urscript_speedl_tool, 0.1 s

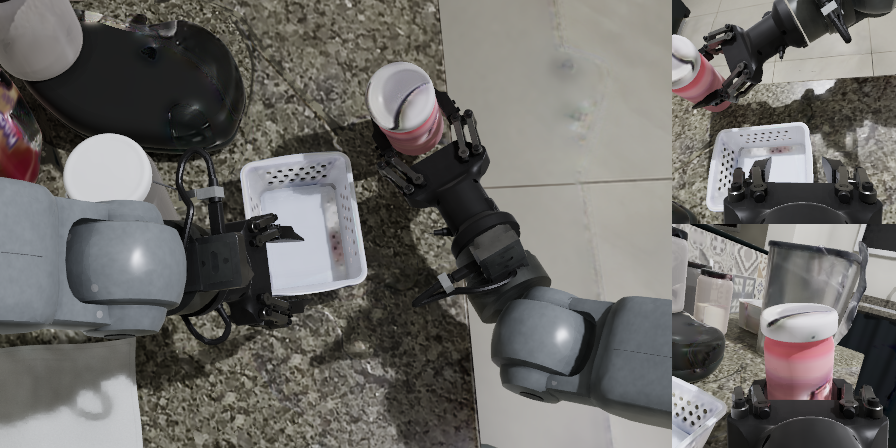R 68 974 466, -41 20 89, 86 -25 46, 64. L -35 965 281, 46 85 27, 14 23 -96, 59. Camera 1072, 0 95 32, 100 0 0

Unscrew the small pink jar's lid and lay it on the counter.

speedl(in_tool([0.035, -0.043, -0.040, 0.03, 0.27, -0.62]), a=5) # right
rq_move(189) # right
speedl(in_tool([0.060, -0.098, -0.089, 0.43, 0.09, 0.20]), a=5) # left
rq_move(0) # left
